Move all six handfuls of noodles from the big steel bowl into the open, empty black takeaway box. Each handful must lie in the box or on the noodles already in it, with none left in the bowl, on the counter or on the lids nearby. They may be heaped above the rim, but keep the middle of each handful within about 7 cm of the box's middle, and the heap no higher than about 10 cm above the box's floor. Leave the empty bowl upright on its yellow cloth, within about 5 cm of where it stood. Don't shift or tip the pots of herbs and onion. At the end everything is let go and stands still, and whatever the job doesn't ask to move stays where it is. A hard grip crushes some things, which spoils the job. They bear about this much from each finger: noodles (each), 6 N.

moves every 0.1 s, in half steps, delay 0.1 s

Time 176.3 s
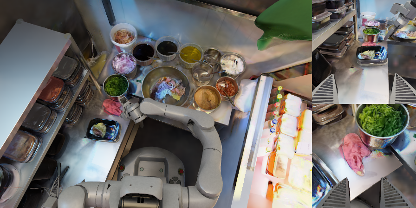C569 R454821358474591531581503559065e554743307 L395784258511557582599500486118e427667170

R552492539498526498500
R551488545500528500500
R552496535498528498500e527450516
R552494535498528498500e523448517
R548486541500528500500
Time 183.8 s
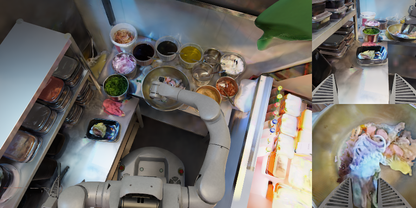C569 R510831390508595529597499478053e564717315 L395784258511557582599500486118e427667170

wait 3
R484490501502494500500
R466482500502486500500
R446474501504476502500
R436472504504472502500
R434476504504472500500
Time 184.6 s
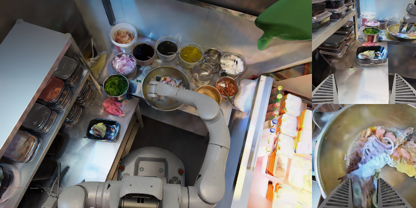C569 R503827390504595531599500488053e563715316 L395784258511557582599500486118e427667170

R436478506506472500500
R438484504506472500500
R440488503504472500500
R438492504504472500500
R438494504506472500500
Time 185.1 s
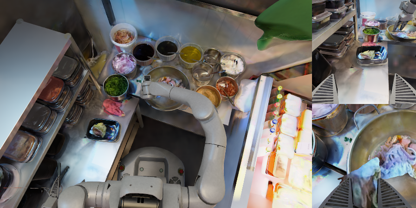C569 R487823391496594535599500512053e556713317 L395784258511557582599500486118e427667170

R438498502506472500500
R440500499504472500500
R444502495504472500500
R445502489504472500500
R447502481504474500500
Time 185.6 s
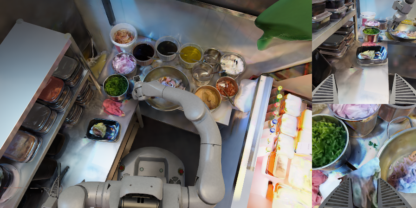C569 R472822391486592536594500535053e549713317 L395784258511557582599500486118e427667170

R449502479504474500500
R452502471502472498500
R454502465502472496500
R458500462500472496500e484506499
R457500456500472496500e484506499
